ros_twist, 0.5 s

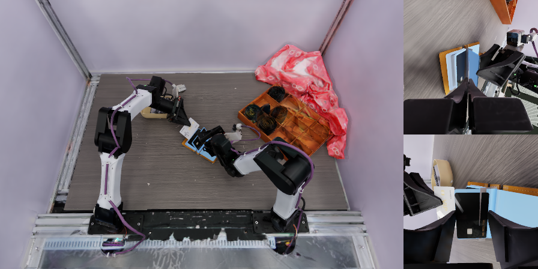R 341 -26 46, 84 29 -45, -29 -46 -84, 57. L 399 40 77, -10 -87 -49, -27 -45 85, 1. Camera -158 -29 966, 49 1 -87, -1 -100 -2

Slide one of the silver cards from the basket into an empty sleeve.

right_twist: {linear: {x: 0.000, y: 0.000, z: -0.001}, angular: {x: 0.00, y: 0.00, z: 0.00}}
right_gripper: {position: 0.054}
left_twist: {linear: {x: -0.001, y: -0.003, z: 0.001}, angular: {x: 0.00, y: 0.00, z: 0.00}}
left_gripper: {position: 0.000}
